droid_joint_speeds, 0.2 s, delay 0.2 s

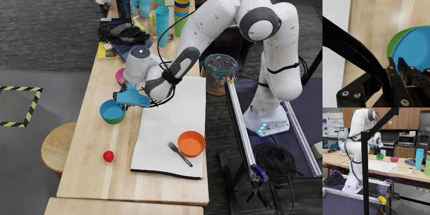R joints -2 19 -1 -124 2 160 85, 635 -38 65, 28 0 -96, 96 0 28, 14. Camera 515 693 1012, -4 -60 -80, -100 7 0

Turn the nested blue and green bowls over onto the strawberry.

[0.27, 0.01, -0.25, -0.02, -0.40, 0.04, 0.41, 0.57]
